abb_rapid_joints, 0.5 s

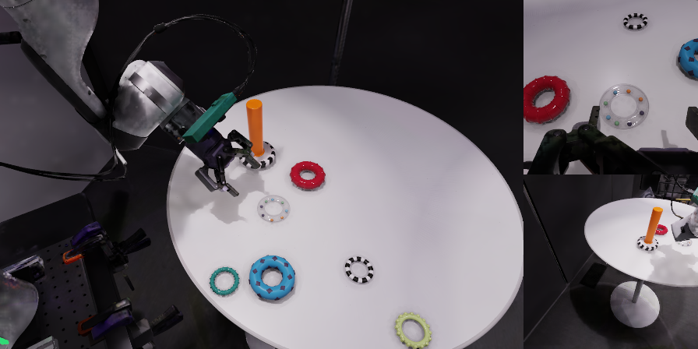R joints 2 20 12 -133 -89 129 -24, 551 -12 101, 43 -67 -60, -88 -46 -12, 87. Camera 317 -470 691, 34 58 -74, 86 -51 0
MoveAbsJ [2.0,19.9,12.4,-133.5,-89.1,128.6,-24.2], vmax, fine, tool0;
g_MoveTo 87.2;

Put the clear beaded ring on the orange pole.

MoveAbsJ [1.7,25.1,10.7,-131.2,-99.0,130.2,-26.5], vmax, fine, tool0;
